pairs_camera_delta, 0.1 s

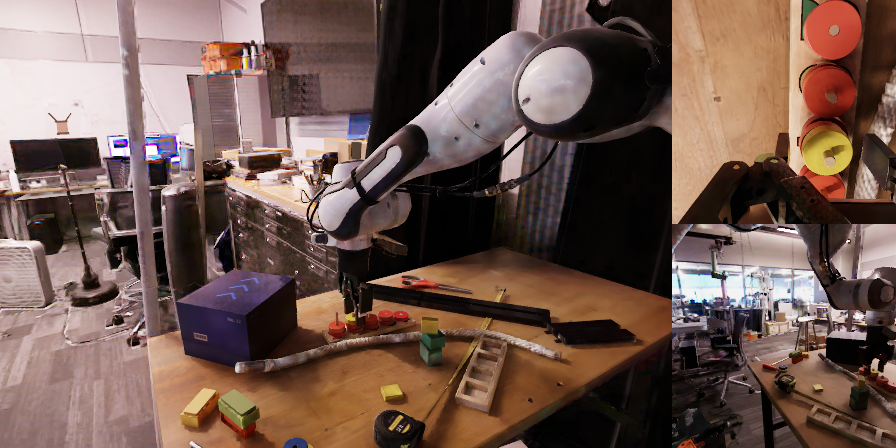R 40 207 874, 3 97 25, 37 22 -90, 53. Camera 469, -3 -97 -26

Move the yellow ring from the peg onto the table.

position x=+0 y=+0 z=+0 rotation rx=+0.0 ry=+0.0 rz=+0.1 grip=-41
